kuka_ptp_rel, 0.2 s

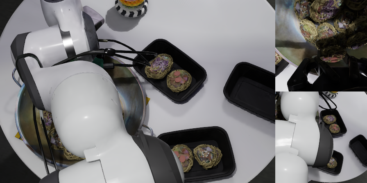R joints -12 59 -5 -64 2 122 15, 736 -208 63, -3 -5 -100, 49 87 -6, 64. Camera 141 -13 1105, 40 -25 -88, -53 -85 0

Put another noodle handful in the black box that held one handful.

PTP_REL {A1 0.06, A2 -2.16, A3 -0.04, A4 -0.91, A5 -0.09, A6 -1.19, A7 -0.03}
GRIP(23.9)
